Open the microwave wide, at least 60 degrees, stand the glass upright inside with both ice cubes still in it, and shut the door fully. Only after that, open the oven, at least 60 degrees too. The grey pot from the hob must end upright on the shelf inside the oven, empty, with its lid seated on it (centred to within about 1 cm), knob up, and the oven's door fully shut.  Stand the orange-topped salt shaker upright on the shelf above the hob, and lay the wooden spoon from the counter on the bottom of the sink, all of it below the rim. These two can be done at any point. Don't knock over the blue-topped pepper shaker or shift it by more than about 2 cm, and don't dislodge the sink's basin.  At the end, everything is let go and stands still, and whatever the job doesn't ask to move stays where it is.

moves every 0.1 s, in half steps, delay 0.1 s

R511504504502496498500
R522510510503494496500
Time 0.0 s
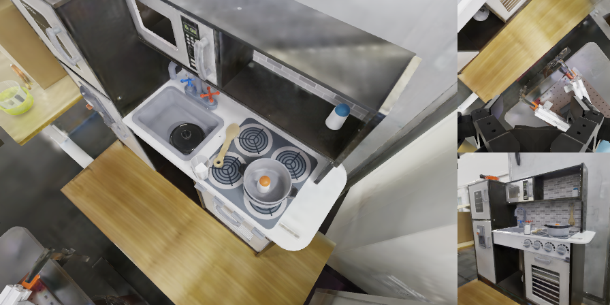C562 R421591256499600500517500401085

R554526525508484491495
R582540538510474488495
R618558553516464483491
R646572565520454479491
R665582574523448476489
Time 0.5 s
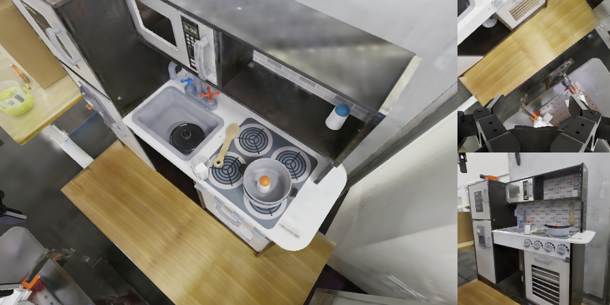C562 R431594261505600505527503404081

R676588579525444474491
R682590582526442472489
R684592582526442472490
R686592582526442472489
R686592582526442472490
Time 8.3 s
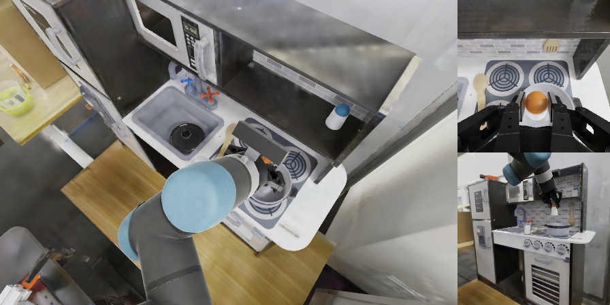C562 R522623311541576551578500437028

R452328572510500492490
R466352581507500495490
R479378588
R504422594498500500490
R524458600495500503490
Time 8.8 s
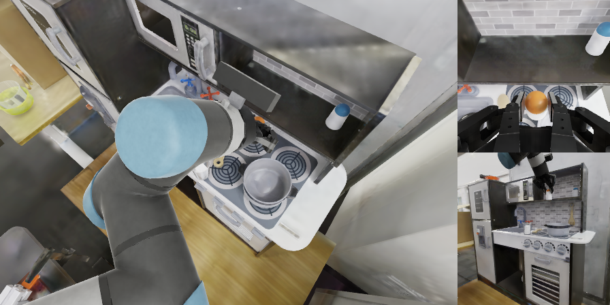C562 R517601322543572554578501438028

R534488590493500503490
R536506578493502505490
R533514561493502503490
R529516548495502503490
R523516537
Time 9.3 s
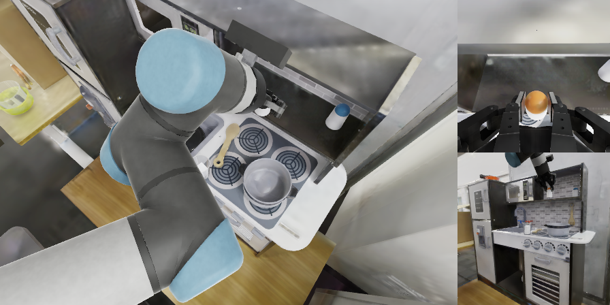C562 R521598335542574552578500437028

R521516530
R514512521
R510508514
R505506507498500502518
R503504505498500502518
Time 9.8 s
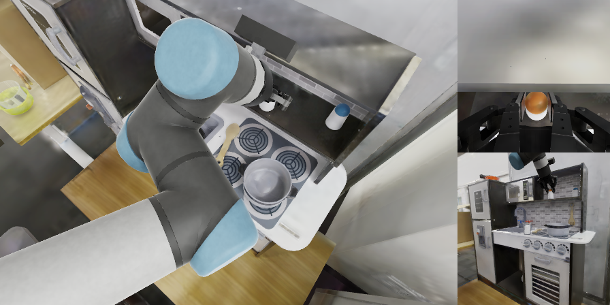C562 R524599339541575552578500437028

R502504502498500502518
R502502502498500502518
R500502502498500500516
hold
hold
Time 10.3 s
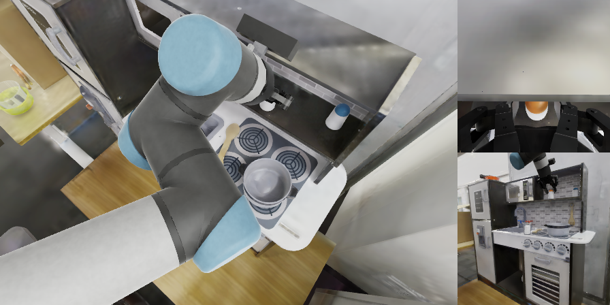C562 R524600339541576551578500437046

hold
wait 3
R492498490502498500500
R483498481
R458492455505494497500
R436484433509490496500
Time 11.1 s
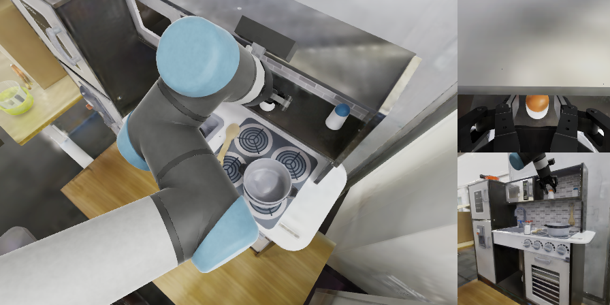C562 R523600338541576551578500438046

R410476436509470494500
R391470444511454494500
R381468473509434496491
R376466497509420498491
R377466517506410499487
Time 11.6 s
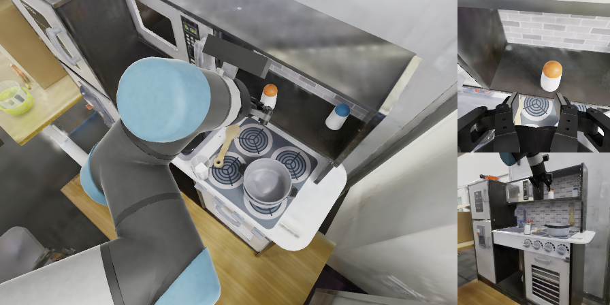C562 R510598331533573560588500452046

R378466530506404499487
R387466550506410499490
R395466568506418499493
R421470574506440499500
R442478579504460501500
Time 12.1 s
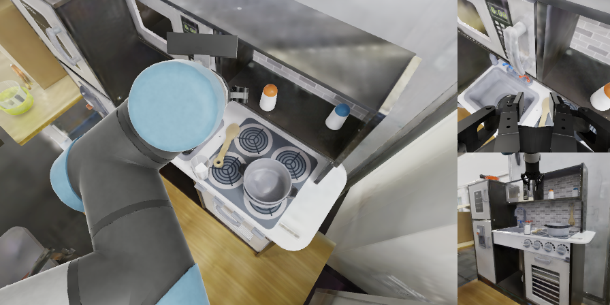C562 R493595336502572570600500497032

R464486569502476500500
R479490559502488500500
R487492548502494500500
R491494539
R495496527
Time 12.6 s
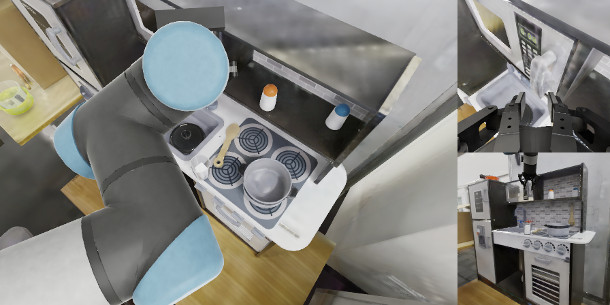C562 R487593346493571570599500510030

R497496518
R498496510
R499496506
R499496504
hold
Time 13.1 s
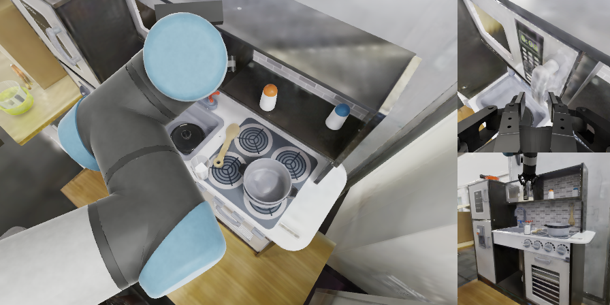C562 R487593349492571570599500511030

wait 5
R493500497500502500500
R483500491500504500500
R471500480500512500500
R459498472500520500500
R437498455498532500500
R417498443498544500500
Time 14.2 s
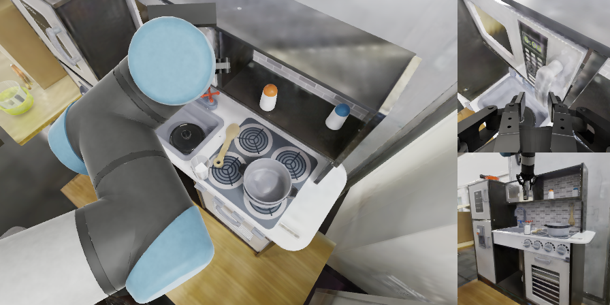C562 R484593347495570571600501507030

R396498435498554500500
R385498433500560500500
R374498437500564498500
R369496442500564498500
R365496452500566498500
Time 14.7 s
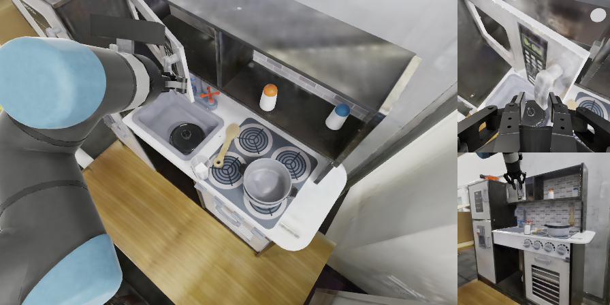C562 R469593339514571569598501480030

R361496459500566498500
R359496469500566498500
R358496477500566498500
R358496487500566498500
R358496495500566498500
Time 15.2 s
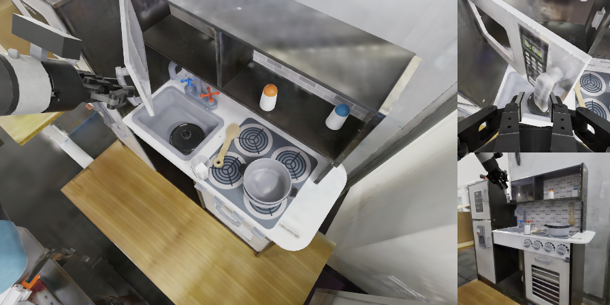C562 R448593335536571560586501448030

R358496505500566498500
R361494514500566498500
R363494525500564498500
R367494534500564498500
R390494534500554498500
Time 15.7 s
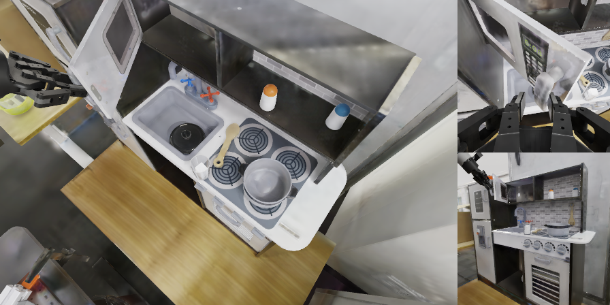C562 R427593336554572545563501423030

R411494530501546496500
R441496521501530496500
R465496512501520496500
R483498505500510498500
R492498500
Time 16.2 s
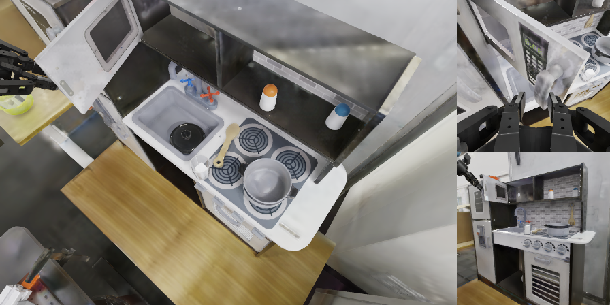C562 R414592341562571533546501411030

hold
hold
hold
hold
hold
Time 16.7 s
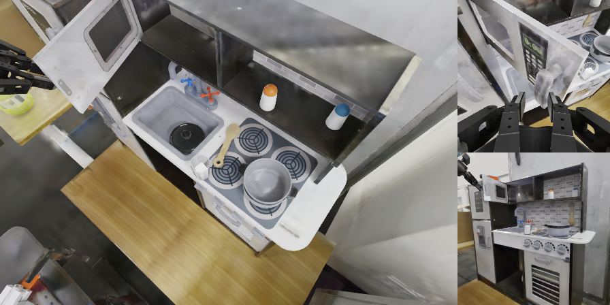C562 R413592341563571532544501410030

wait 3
R491500494
R482500488
R461500472
R445500459
R462510446500496498500
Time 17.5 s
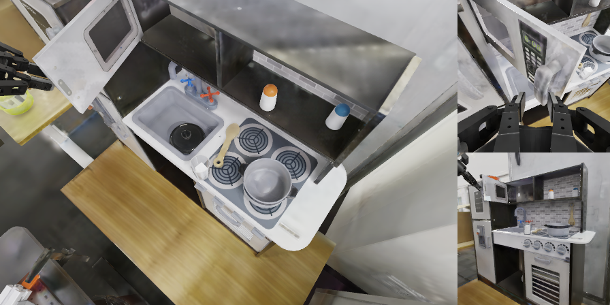C562 R411592340563571531544500410030

R483518438503490494500
R529536422506482491500
R566550411506474489500
R600568403509470485505
R621584399511468484505
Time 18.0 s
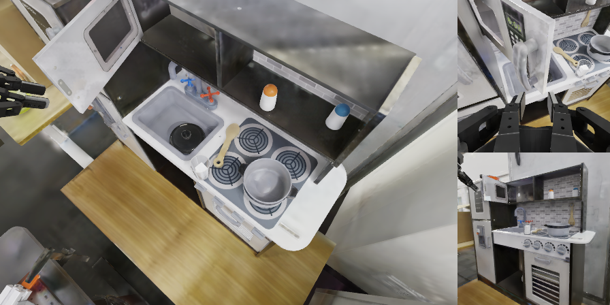C562 R412596330563568536550500413030

R636598408514470482515
R642610415516472481515
R645616422516474481522
R646622428516476479521
R649624433516476481523
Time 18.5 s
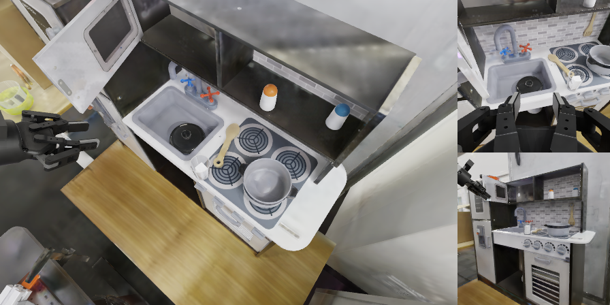C562 R433611317562560550562501422044

R651626437516476481520
R655626448516476483518
R657624459516476483515
R648614471515476485509
R638604482513478486507
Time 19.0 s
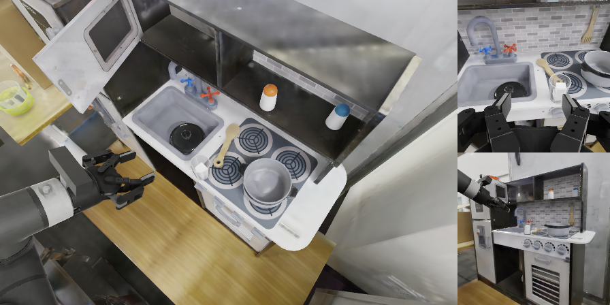C562 R457630309561549562571501430067

R610580490510482490500
R584560496507486493500
R553538500505490497500
R531524500504494499500
R516512501
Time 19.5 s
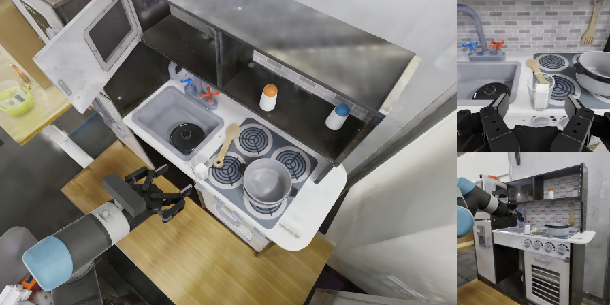C562 R472641308558543569577500436072

R508506502
R502502500
hold
hold
hold
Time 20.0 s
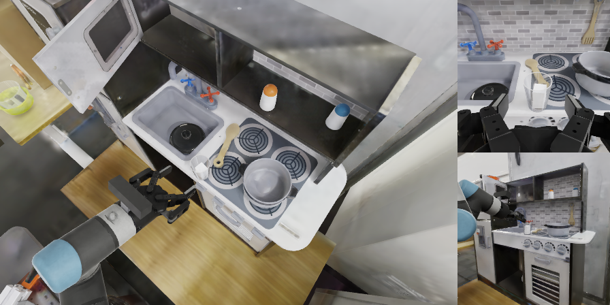C562 R474642308557542571578501437072

hold
hold
R505508507
R512514512
R523530527
R535542539
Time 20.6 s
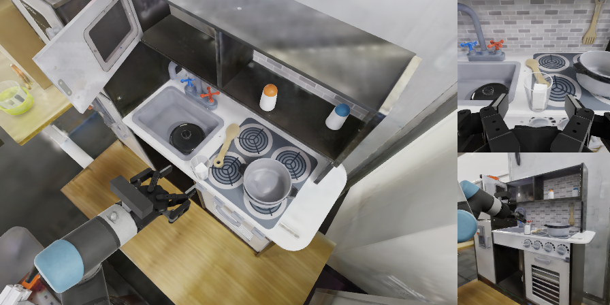C562 R474643308556542571578501437072

R542550549
R547554554
R545548551
R542538547
R535528541
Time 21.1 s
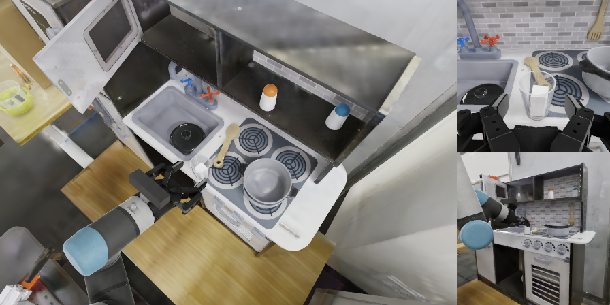C562 R480650315556542571578501438072

R530520534
R520512524
R513508517
R506504509498500500460
R503502505498500500460
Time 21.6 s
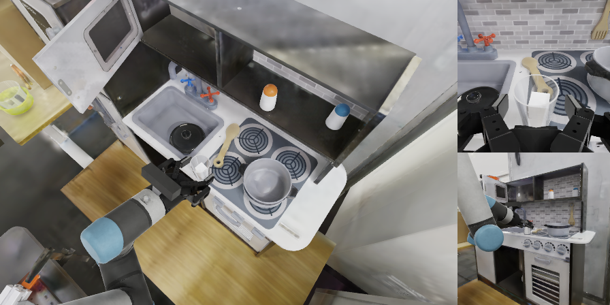C562 R484653320556542571578501438072

R502502502498500500460
hold
R502500500498502500460
R502500500500502500460
R500490500500502500460
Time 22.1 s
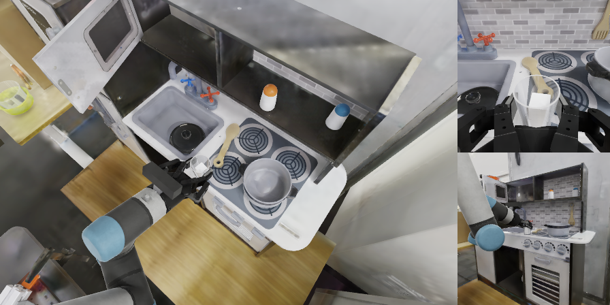C562 R484653320556542571578500438047

R500480500500500500460
R498456502
R497434504
R494412511
R489398516
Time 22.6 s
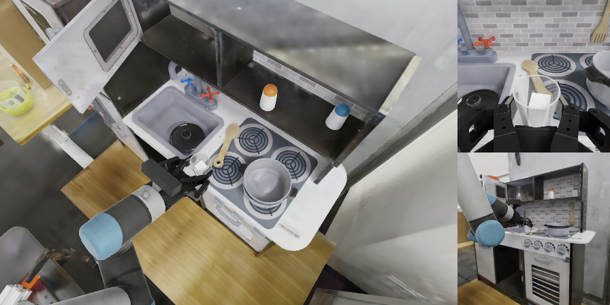C562 R485649321557543570578500437047

R489408516
R489420516
R492444511
R495462507
R497476504
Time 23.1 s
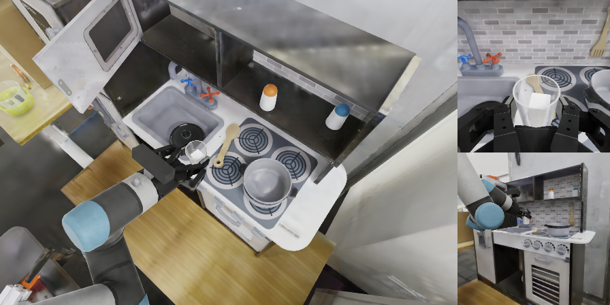C562 R483638323556543570578500437047

R500484502
R500488500
R500490500
R500492500
hold
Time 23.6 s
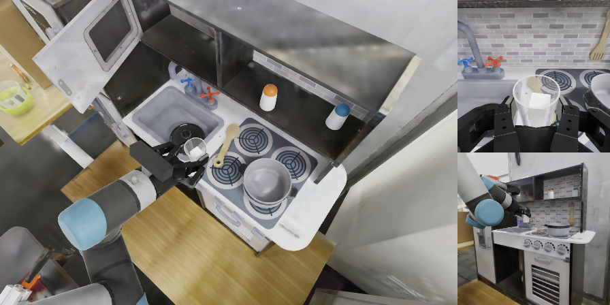C562 R483636323557543571578500437047

hold
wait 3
R499494506
R496484511
R490458531
R483432548
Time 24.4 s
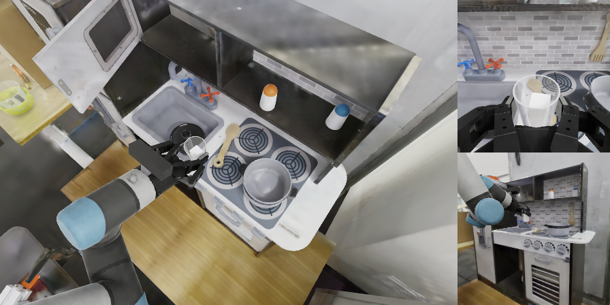C562 R483634324556542571578500438047

R476398571
R471372588
R466352601
R463340607
R468342616
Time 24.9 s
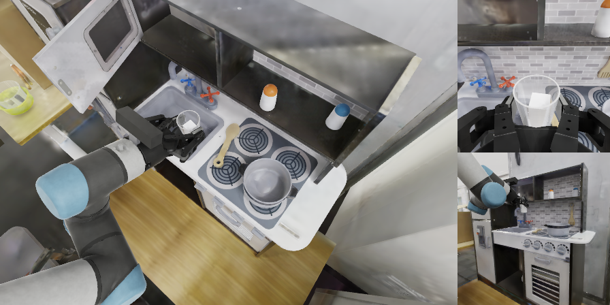C562 R480619334556542571578501438047

R474348623
R495380631
R514410639
R534446639
R549478638
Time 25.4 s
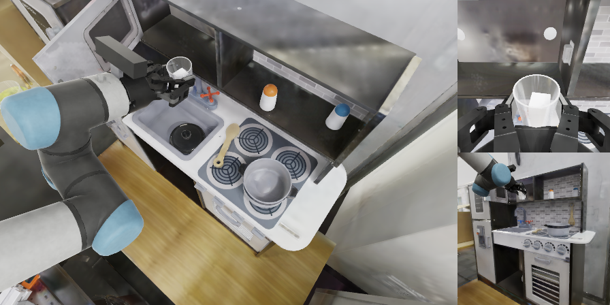C562 R478598353556542571578501438047

R557500629
R560514622
R553524598
R543530575
R533532553
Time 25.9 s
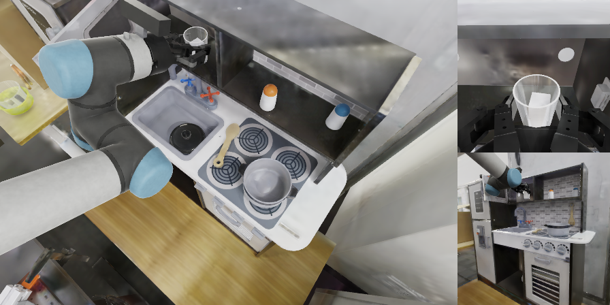C562 R486596372556542571578501438047

R523532537
R515526525
R509522516
R504518509498502500523
R503514505498502500523
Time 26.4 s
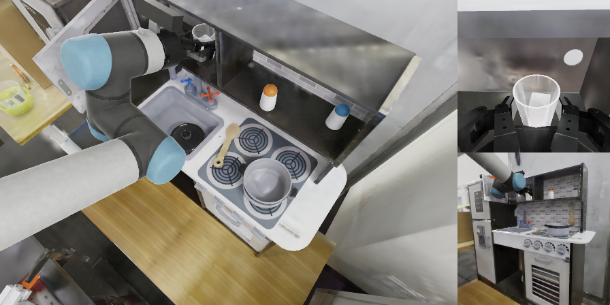C562 R489599377556542571578501438047

R502512502498502500523
R502512502498502500523
R502510502498500502521
R500508502500500502506
R500504500
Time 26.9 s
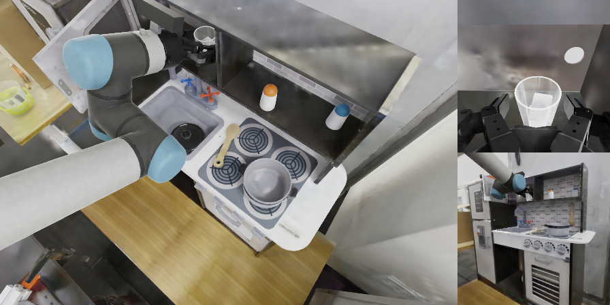C562 R489600378557542571578500437070

hold
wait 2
R490498490
R482498478
R457494447
R434486418
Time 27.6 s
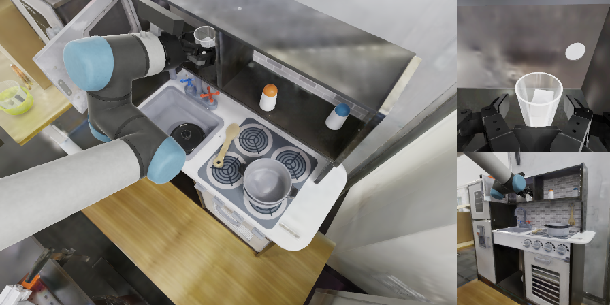C562 R488601377556543571578501437070

R413474392498500500500
R398464375496500501500
R391428377486500510477
R391394388474500519477
R382366404466502526460
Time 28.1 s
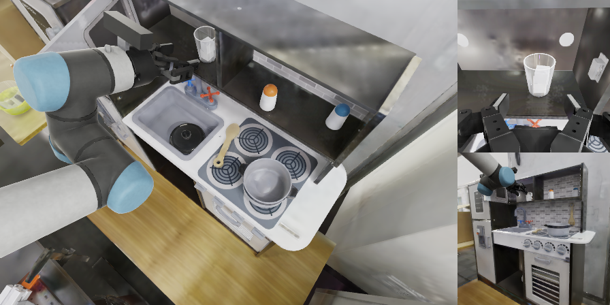C562 R476597362555546569578501437070

R371348418459506533460
R347354440461514531460
R326362461466520530467
R309374476470526527466
R299384488473532523473
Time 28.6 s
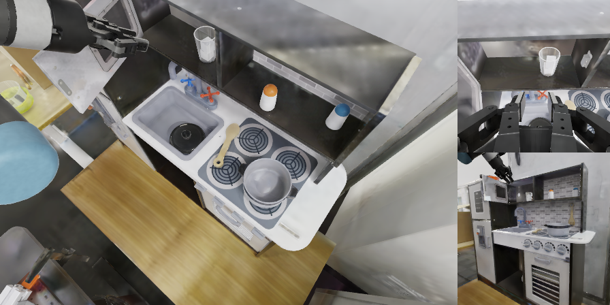C562 R456578352549567556575501434026

R296408504477544524478
R297428518479556523485
R327462522484560519494
R355490523487560516500
R405538516490550508500
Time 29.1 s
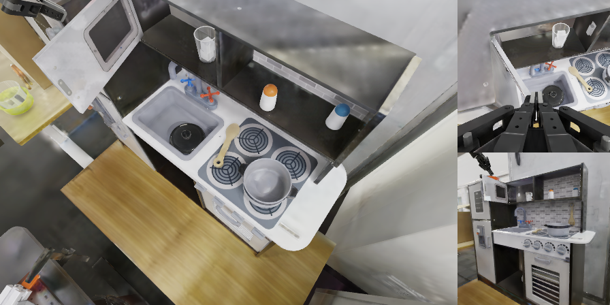C562 R426567354549579536557502418001

R448576508493542505500
R490588498496530501500
R518590489498520500499
R549570479500510500499
R571548471500500500499
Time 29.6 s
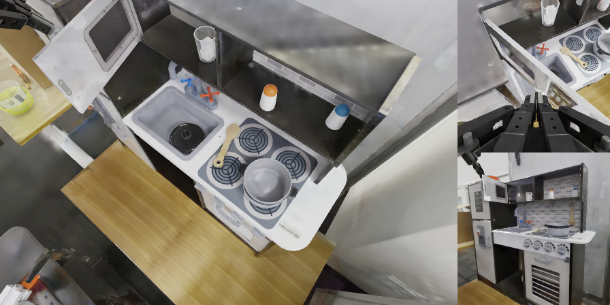C562 R418576355552582523539500408001

R599528464500488500499
R616512459500478498499
R633502464500470498499
R644498469500466498499
R654496483502462498499
